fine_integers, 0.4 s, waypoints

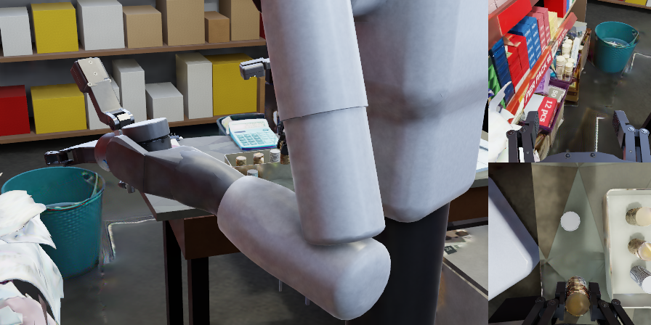R 385 -220 90, 18 25 -95, 81 -58 0, 22. L 464 215 178, 94 -16 -29, -16 -99 2, 72. Camera -447 791 569, 63 -68 -37, -73 -68 0
38491,-21954,9034,-26405,-13562,-4211,2165,46393,21453,17760,24280,-1726,18013,7240

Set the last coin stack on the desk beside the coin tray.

37759,-23030,6332,-26395,-13524,-4210,760,46393,21453,17760,24280,-1726,18013,7240
